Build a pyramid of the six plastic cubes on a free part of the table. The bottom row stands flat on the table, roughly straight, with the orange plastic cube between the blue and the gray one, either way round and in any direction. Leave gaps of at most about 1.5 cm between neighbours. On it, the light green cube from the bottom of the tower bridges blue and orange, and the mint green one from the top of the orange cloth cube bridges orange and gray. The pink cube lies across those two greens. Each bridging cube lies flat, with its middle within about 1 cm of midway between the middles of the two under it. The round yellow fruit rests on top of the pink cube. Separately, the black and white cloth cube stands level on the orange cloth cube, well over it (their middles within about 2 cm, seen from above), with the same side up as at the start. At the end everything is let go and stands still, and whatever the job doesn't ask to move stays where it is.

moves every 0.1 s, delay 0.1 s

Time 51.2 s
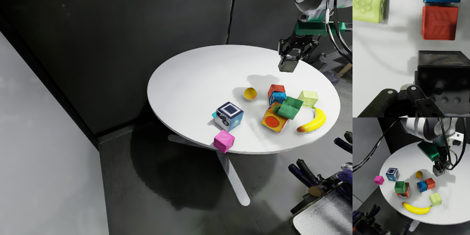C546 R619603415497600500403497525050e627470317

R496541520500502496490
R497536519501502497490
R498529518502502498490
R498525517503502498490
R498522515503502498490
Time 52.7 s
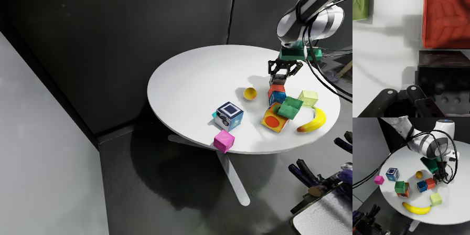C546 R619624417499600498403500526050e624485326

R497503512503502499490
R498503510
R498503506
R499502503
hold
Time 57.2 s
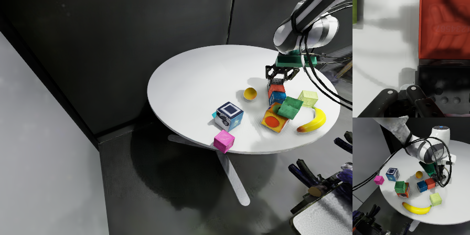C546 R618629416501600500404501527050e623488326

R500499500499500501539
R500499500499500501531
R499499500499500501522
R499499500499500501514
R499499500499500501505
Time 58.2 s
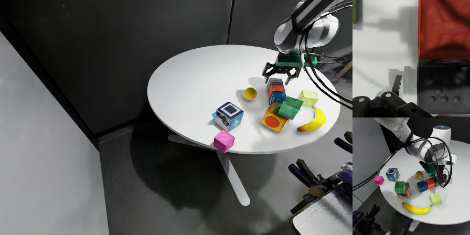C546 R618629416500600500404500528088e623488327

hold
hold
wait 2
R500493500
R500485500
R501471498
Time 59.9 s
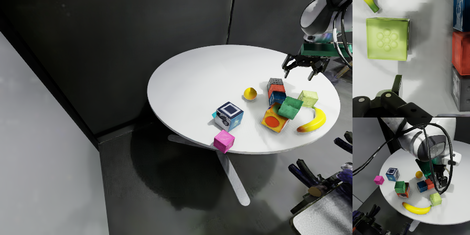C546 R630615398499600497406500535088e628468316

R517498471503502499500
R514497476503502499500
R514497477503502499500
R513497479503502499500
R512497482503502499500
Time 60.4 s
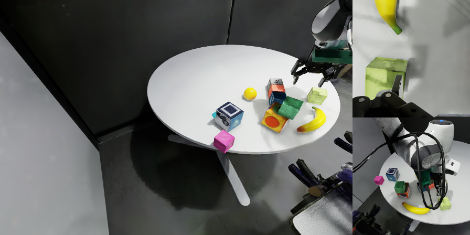C546 R635616390499600497407500537088e630465314

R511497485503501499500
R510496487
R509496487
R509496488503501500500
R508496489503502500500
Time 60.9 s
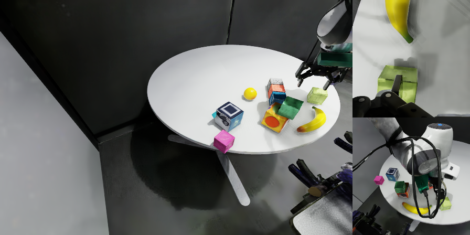C546 R638617386500600498407500538088e631463313

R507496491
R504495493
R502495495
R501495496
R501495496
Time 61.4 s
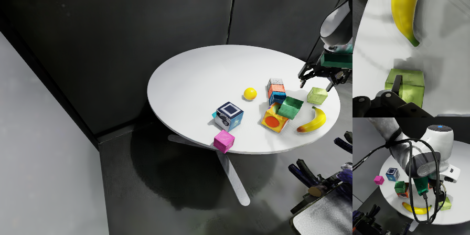C546 R639617385499600498408500539088e632463312

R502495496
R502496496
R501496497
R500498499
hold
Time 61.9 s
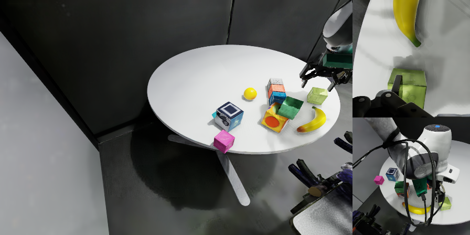C546 R639616384500600500408500539088e632462311

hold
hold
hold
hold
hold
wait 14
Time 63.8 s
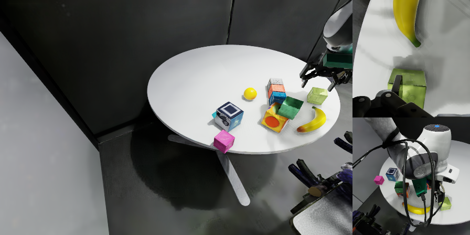C546 R639616384500600500408500539088e632462311

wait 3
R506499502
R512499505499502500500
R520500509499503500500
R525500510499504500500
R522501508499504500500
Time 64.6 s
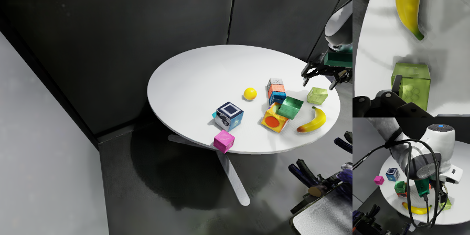C546 R643616387500600501409499542088e634462312

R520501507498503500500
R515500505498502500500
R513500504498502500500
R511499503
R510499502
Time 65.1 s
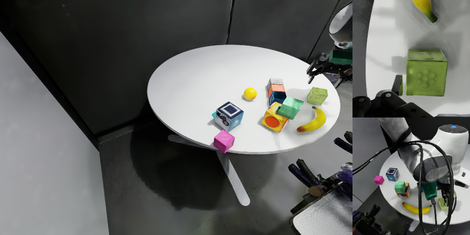C546 R650616390500600502411499546088e636464314

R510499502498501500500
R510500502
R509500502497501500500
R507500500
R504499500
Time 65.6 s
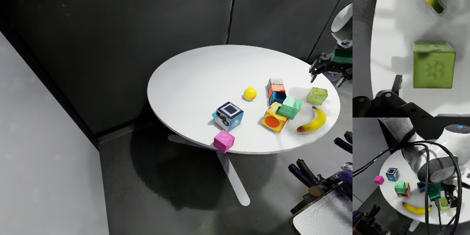C546 R653616391500600502412499547088e637465315

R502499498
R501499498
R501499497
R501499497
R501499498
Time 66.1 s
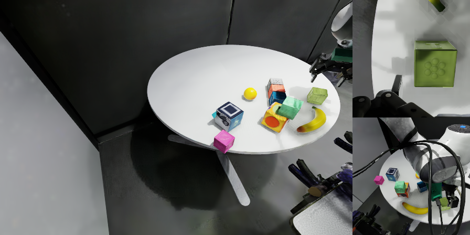C546 R653616391500600500412499547088e637465315

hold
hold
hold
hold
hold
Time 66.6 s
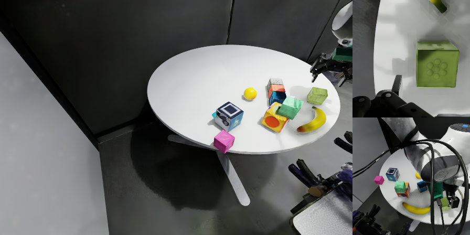C546 R653616391500600499412500547088e637465315

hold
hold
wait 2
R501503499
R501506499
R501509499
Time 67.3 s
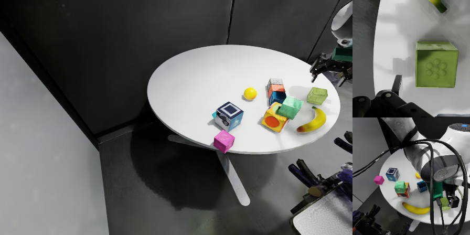C546 R653616391500600499412500547088e637465315

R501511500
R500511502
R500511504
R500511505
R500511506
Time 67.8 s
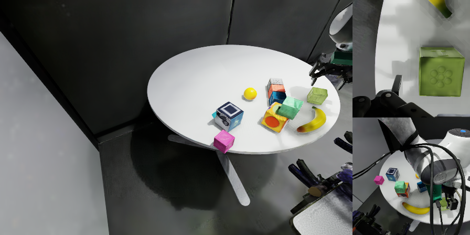C546 R654620389500600497412502547088e637467317

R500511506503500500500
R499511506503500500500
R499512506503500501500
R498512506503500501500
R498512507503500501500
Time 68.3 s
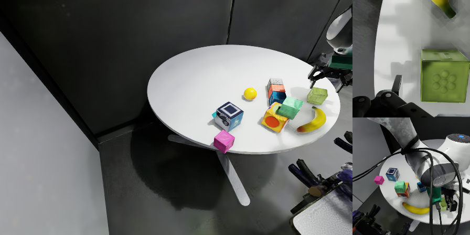C546 R654623389501600497412502547088e636470319

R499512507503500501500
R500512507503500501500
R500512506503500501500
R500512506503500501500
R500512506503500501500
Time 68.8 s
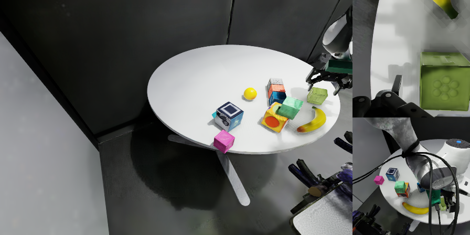C546 R654627389501600497412502547088e636472320

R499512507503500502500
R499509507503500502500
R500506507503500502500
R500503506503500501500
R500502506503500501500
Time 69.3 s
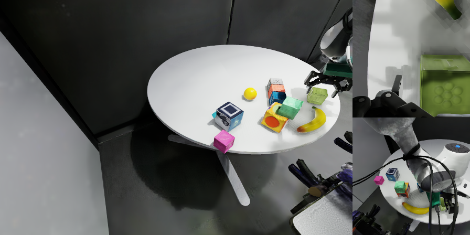C546 R654629389501600497412502547088e636474322

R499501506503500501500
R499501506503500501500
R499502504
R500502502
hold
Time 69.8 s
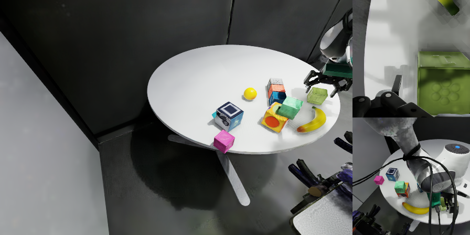C546 R654630391501600500412501547088e637474322

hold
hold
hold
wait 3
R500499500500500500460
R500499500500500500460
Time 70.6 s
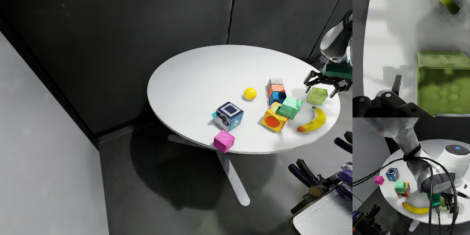C546 R654630391500600500412500547085e638474322

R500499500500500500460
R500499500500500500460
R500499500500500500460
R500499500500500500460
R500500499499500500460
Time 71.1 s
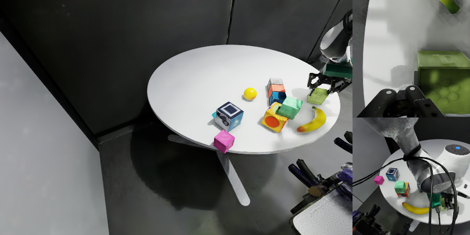C546 R654630391500600500412500547050e638474322

R500500499499500500460
R500500499499500500460
R500500499499500500460
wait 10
R499492499
R499484499
R489473500499499500490
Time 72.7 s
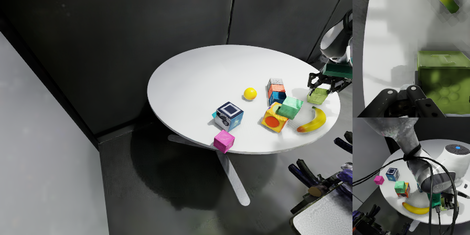C546 R654629391500600501412500547050e637473321

R480462499499497500490
R468459498498495500490
R461460495498494499490
R462466491497495499490
R462471488497495498490
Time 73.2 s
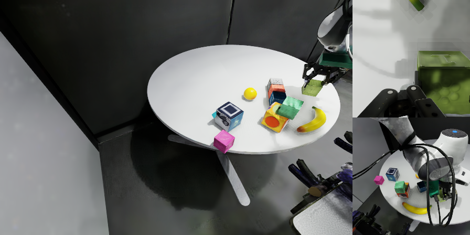C546 R642619396498600503409497541050e634468317

R463474488497495498490
R464476489497495497490
R462477490497495497490
R463479490497495497490
R467481492497496497490
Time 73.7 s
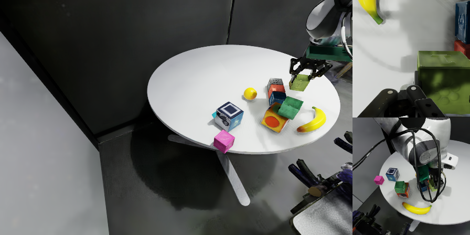C546 R625612396498600502406497533050e628464313

R475484493498497497490
R482490494498498497490
R487496495498498497490
R490500496497499497490
R491501496497499497490
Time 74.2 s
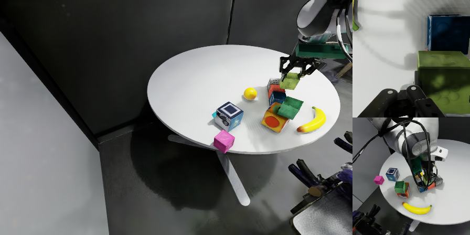C546 R616610395498600502404497528050e624463311

R492503498497500497490
R492504498498500497490
R492505499498500497490
R492505499498500497490
R493505500498500497490
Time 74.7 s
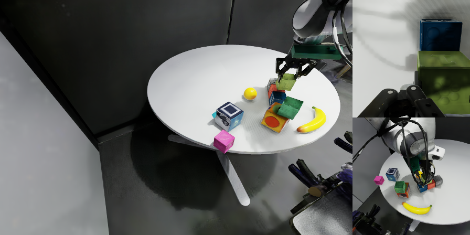C546 R612611395498600501404497527050e623464311

R496504499498500497490
R499503499498501497490
R500502499498501497490
R501501499498501497490
R501500499498501497490
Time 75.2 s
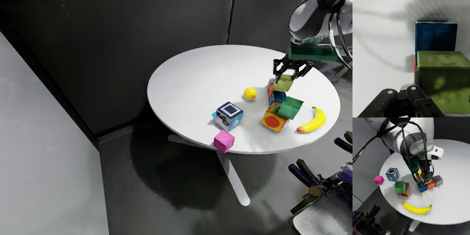C546 R611611395498600501404497526050e622465312

R501500498498501497490
R501500498
hold
hold
R502500500
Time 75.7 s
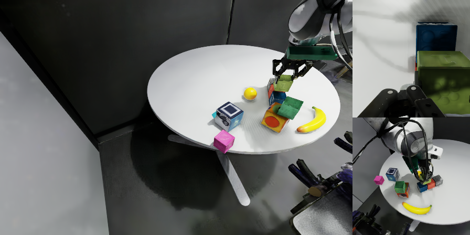C546 R611611395500600500404500527050e621465312

hold
hold
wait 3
R500503500
R500506500
R500506500
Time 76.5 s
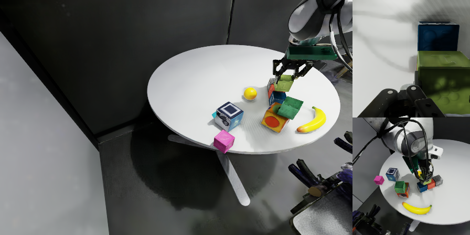C546 R611612395501600499404501527050e621465312

R500507501
R499508502
R499508503
R499508503
R498507503
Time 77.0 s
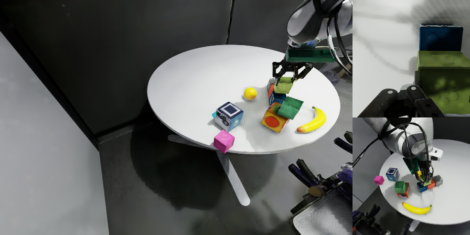C546 R612614394501600498404502527050e621467313

R498506503
R498504503
R498503503
R498502504
R498501504502500502490
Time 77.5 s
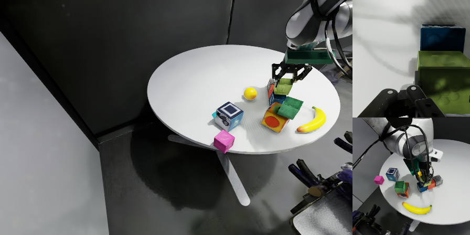C546 R612616394502600498404502527050e620468314

R498501503
R498501502
hold
hold
hold
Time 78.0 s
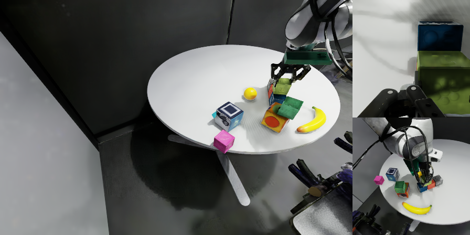C546 R611616395501600500404501527050e621468314

hold
hold
hold
hold
hold
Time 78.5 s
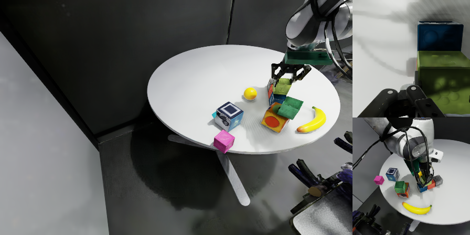C546 R611616395500600500404500527050e621468314

hold
hold
R500499499500500500539
R500499499500500500539
R500499499500500500539
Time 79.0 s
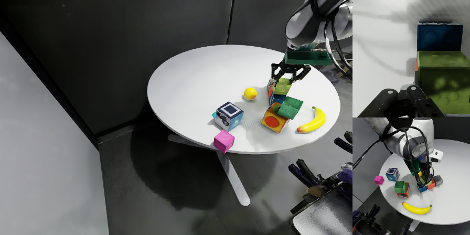C546 R611616395500600500404500527057e621468314

R500499499500500500531
R500499499500500500522
R500499499500500500514
R500499499500500500505
hold
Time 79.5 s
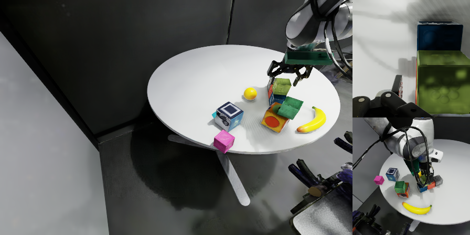C546 R611616395500600500404500527088e621468314

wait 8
R500492498
R500484498
R498472493500502499500
R497462488500503499500
R493458470499509499500
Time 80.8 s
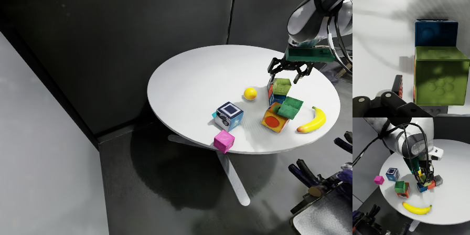C546 R610611396499600502404498527088e622464310

R489458455498515499500
R487468445498517498500
R487477441498517498500
R489484445498516498500
R491489448499516498500
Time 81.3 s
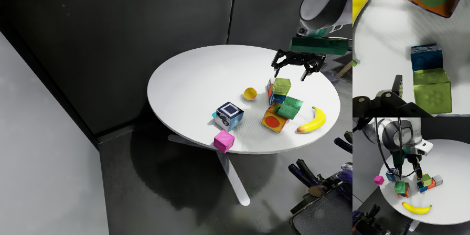C546 R604600379499600500410499543088e621453298

R492492453500516498500
R493493457501515498500
R495494469501511498500
R496494474501510498500
R498494480501509498500
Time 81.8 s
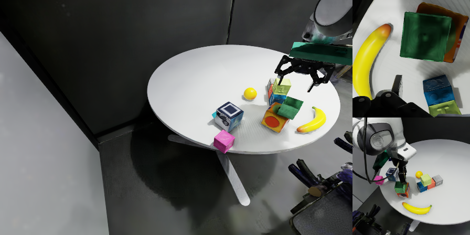C546 R600598363499600499418500558088e622448289

R498495482501508498500
R498495485501507498500
R499495488502506498500
R499495491502505498500
R499496492502505498500
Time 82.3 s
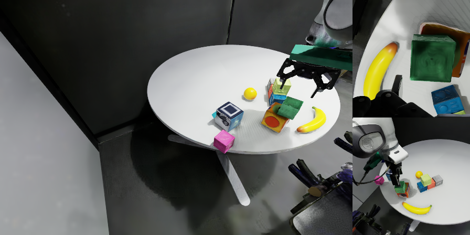C546 R598598357499600499422500563088e622446285

R499496493501505498500
R499496494501504498500
R499496496501504498500
R500496498501503498500
R501497501502502498500
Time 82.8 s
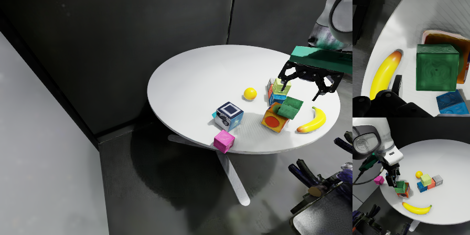C546 R597597353499600499425500566088e623445283

R502497503
R502497504
R502497504
R501497504
R501498503
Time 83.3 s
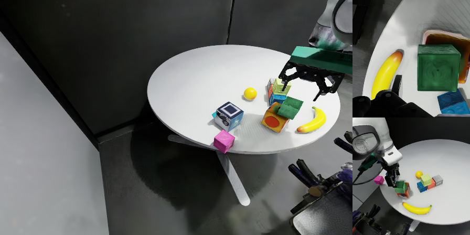C546 R598597354500600500425500566088e623444283

R500499502
hold
hold
hold
R500503501
